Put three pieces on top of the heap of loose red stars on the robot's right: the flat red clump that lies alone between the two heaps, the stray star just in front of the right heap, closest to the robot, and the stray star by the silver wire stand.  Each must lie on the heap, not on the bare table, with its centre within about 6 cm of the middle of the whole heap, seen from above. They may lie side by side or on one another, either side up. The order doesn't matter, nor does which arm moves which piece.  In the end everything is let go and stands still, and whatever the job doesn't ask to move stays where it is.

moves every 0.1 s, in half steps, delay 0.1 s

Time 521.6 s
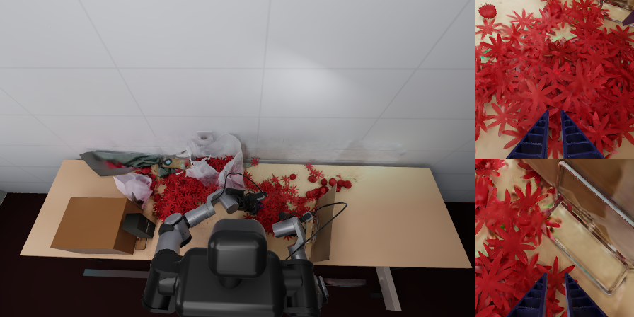C560 R583833334545585526551500414022e570775256 L529821359569571515522500402016e428758312

R508514503498508501500 L438480477500494500508
R508514503501508502500 L432484479500494500500
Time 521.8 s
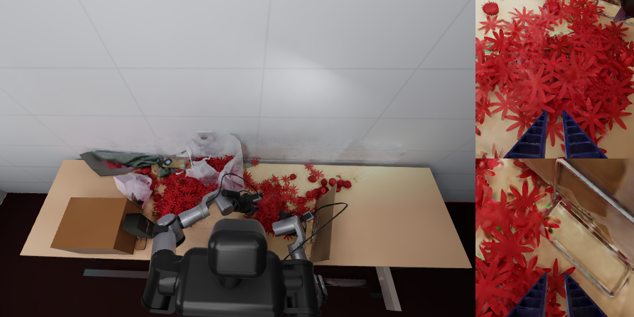C560 R583834334545586525549500413022e570775257 L524819357568571516523500403022e423758311

R505510502 L461488486
R506508498498504501494 L460490487500496500505
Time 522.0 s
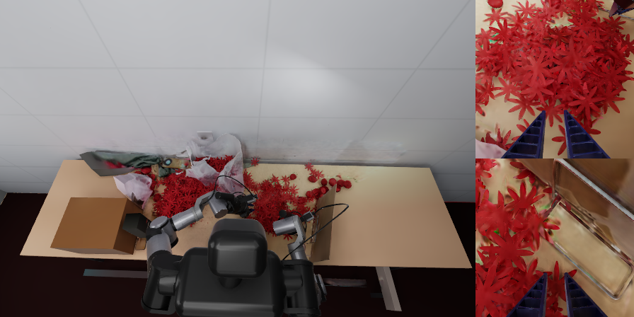C560 R584835335545586525547500412022e569775257 L518818355568571517524500403024e417758308

R506510498498504501494 L444486480498494501505
R504512500e509498507 L430488478499492503500
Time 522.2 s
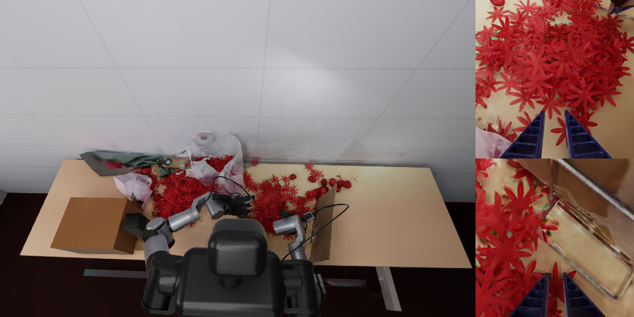C560 R585836335546586524546500411017e569775258 L513817354568571518526500403027e412757306

R503510501500504500500e511496506 L459490485
R503506501 L459492485500496500506
